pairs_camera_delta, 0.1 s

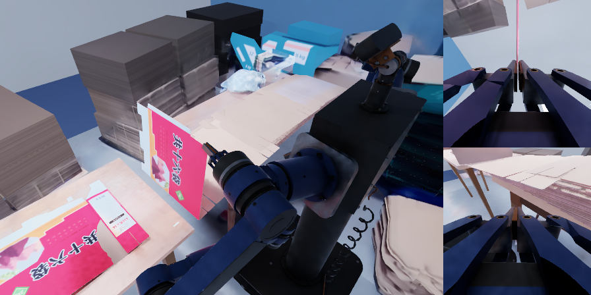R 324 43 1258, -87 39 31, -2 -65 76, 0. L -46 1 829, -67 -62 41, -69 31 -65, 2. Camera 887, 0 -76 -65

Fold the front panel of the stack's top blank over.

R: position x=+0 y=+0 z=+0 | L: position x=-1 y=+6 z=+4 rotation rx=-0.9 ry=+0.0 rz=+0.0 grip=+34
